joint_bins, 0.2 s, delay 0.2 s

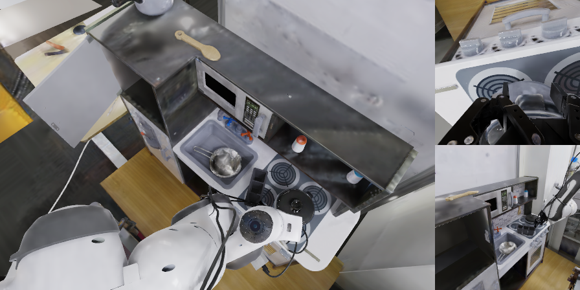R joints -44 25 14 -136 -12 180 -5, 531 -265 36, 37 -10 -92, 27 96 0, 60. Camera 272 -244 952, 34 29 -89, 65 -76 0

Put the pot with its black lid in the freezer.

128 128 128 128 128 128 128 171
